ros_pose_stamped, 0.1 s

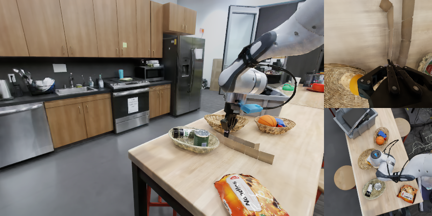R 534 -117 32, -4 14 -99, -17 97 15, 1. Camera 66 493 403, 84 -44 -32, -46 -89 1
pose: {position: {x: 0.5336, y: -0.1169, z: 0.0321}, orientation: {x: 0.089, y: -0.993, z: -0.073, w: 0.014}}
gripper: {position: 0.0013}

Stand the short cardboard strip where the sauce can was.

pose: {position: {x: 0.5302, y: -0.1149, z: 0.0310}, orientation: {x: 0.090, y: -0.993, z: -0.074, w: 0.013}}
gripper: {position: 0.0000}
